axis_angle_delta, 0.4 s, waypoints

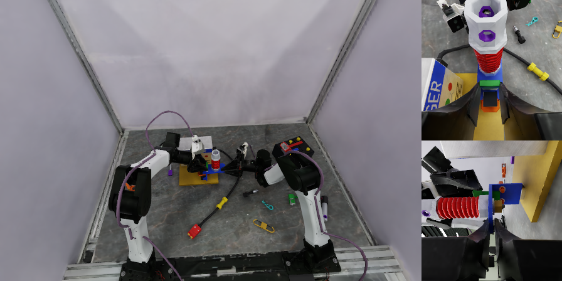R 390 -11 89, 21 98 -2, -3 -1 -100, 6. L 392 76 126, 3 -94 -35, -100 -3 1, 31. Camera -123 67 893, 65 -2 -76, -5 -100 -2

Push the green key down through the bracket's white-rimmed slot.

right position: -0.1 1.2 -0.1; rotation: -0.98 -0.09 -0.20 0.7; gripper: 0.0
left position: 0.0 0.0 -1.6; rotation: 0.37 0.93 0.03 0.5; gripper: 0.0
